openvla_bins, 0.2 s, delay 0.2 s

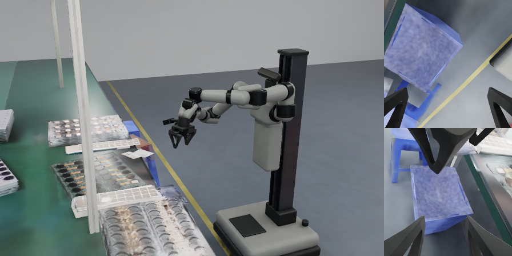R -50 65 1976, -6 73 -68, -95 -25 -18, 45. L -51 77 1870, -13 96 25, 57 -14 81, 89. Base. Camera 835, 0 -94 -34

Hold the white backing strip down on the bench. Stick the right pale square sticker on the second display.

128 128 128 128 128 128 127 128 128 128 128 128 128 252 135 123 128
